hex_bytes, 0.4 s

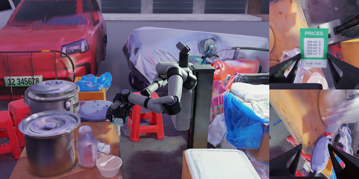R -118 879 1927, -80 60 -5, -60 -77 24, 77. L -102 802 1634, 9 93 36, 97 -1 -23, 79. Base. Camera 999, 0 34 94, 100 0 0

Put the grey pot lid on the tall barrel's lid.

8008008008008008002158008008008008008003248897C7780
